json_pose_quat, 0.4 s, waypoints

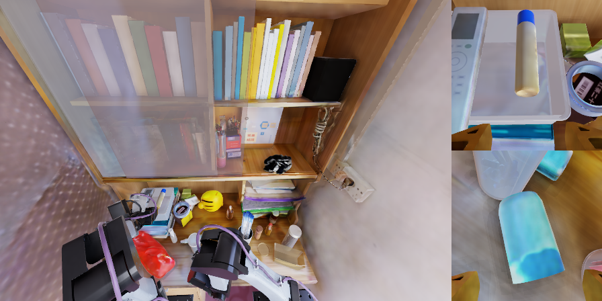R 181 71 49, 67 22 -71, 55 -79 28, 61. L 330 351 253, 81 -1 -59, 1 -100 3, 41. Camera -95 13 896, 82 -5 -57, -4 -100 2
{"right": {"position": [0.181, 0.071, 0.049], "rotation": [0.017, 0.865, 0.324, 0.383], "gripper": 0.061}, "left": {"position": [0.330, 0.351, 0.253], "rotation": [0.010, 0.892, 0.010, 0.452], "gripper": 0.041}}

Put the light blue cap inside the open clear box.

{"right": {"position": [0.203, 0.076, 0.024], "rotation": [0.023, 0.862, 0.288, 0.416], "gripper": 0.062}, "left": {"position": [0.329, 0.351, 0.253], "rotation": [0.011, 0.892, 0.011, 0.452], "gripper": 0.042}}
